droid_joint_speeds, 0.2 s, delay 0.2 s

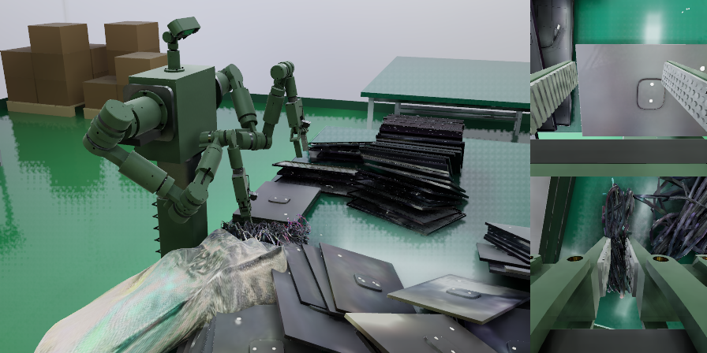R joints 141 -107 8 92 41 -106 -102, 281 -19 23, 16 6 -99, 31 -95 0, 14. L joints -124 -121 116 -124 38 154 -2, 379 315 213, 21 0 -98, 0 -100 0, 82. Camera 944 -1676 871, -32 88 -34, 94 34 0

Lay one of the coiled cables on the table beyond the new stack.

[0.17, -0.14, 0.23, 0.07, 0.16, -0.30, 0.04, 0.88, 0.00, 0.00, 0.00, 0.00, 0.00, 0.00, 0.00, 0.00]
